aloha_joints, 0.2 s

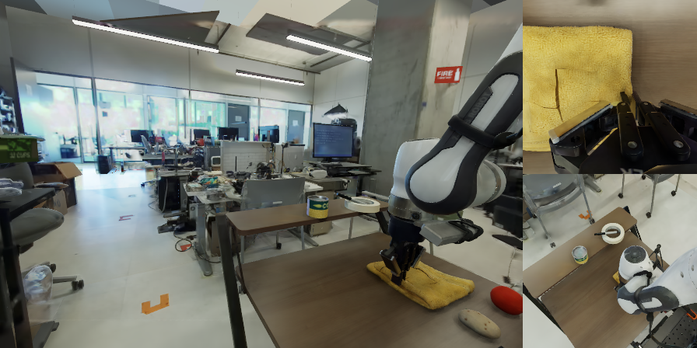R joints 0 43 0 -117 -2 161 2, 574 7 28, 1 0 -100, -1 100 0, 9. Camera 267 526 368, 90 -39 -17, -39 -92 3
[0.001, 0.750, 0.000, -2.043, -0.043, 2.807, 0.035, 0.10]

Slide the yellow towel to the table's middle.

[0.061, 0.735, 0.005, -2.027, -0.039, 2.769, 0.094, 0.00]
